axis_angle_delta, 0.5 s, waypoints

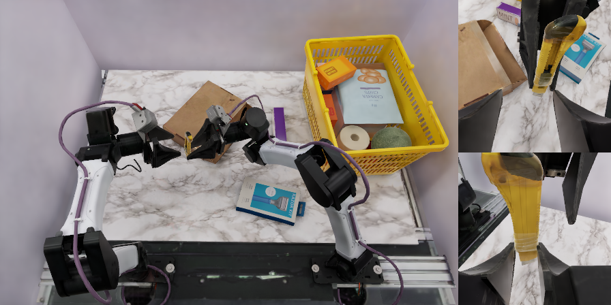R 292 153 210, -36 93 11, 93 36 4, 24. L 298 194 237, 37 -90 -24, -91 -40 9, 59. Camera -131 38 983, 48 0 -88, 0 -100 0

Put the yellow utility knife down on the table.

right position: 0.9 0.0 -1.6; rotation: -0.58 0.82 0.04 4.0; gripper: 0.0
left position: -0.9 -0.6 2.5; rotation: -0.19 -0.91 -0.36 5.8; gripper: 6.0
